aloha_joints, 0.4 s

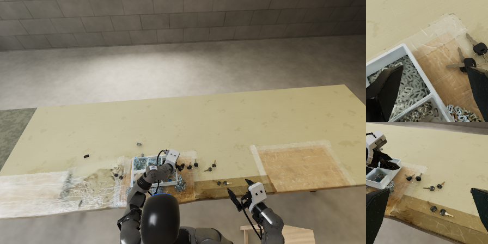R joints 38 -61 -109 -22 89 73 43, 164 -277 232, 88 37 -29, 37 -93 -5, 82. L joints -80 20 -29 11 -90 70 56, 377 -42 70, 65 -39 -65, -53 -85 -1, 66. Camera -114 -61 963, 65 -2 -76, -7 -100 -3
[-1.393, 0.342, -0.501, 0.199, -1.573, 1.226, 0.971, 0.81, 0.657, -1.061, -1.897, -0.389, 1.551, 1.274, 0.758, 1.00]

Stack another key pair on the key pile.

[-1.274, 0.633, -0.378, -0.012, -1.643, 1.355, 0.791, 0.81, 0.657, -1.061, -1.897, -0.389, 1.551, 1.274, 0.758, 1.00]
